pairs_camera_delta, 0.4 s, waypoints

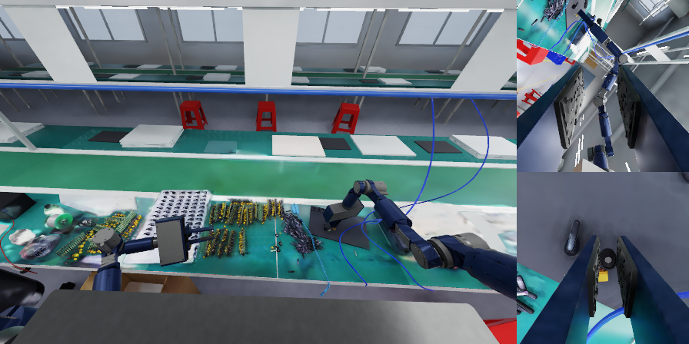R 381 263 891, 0 68 74, 97 -17 16, 12. L -175 225 645, 97 -11 21, -10 -99 -3, 26. Base. Camera 829, 1 -75 -66

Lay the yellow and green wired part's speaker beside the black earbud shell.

R: position x=+1 y=+7 z=+6 grip=-5 | L: rotation rx=+0.1 ry=+0.0 rz=+0.0 grip=-1
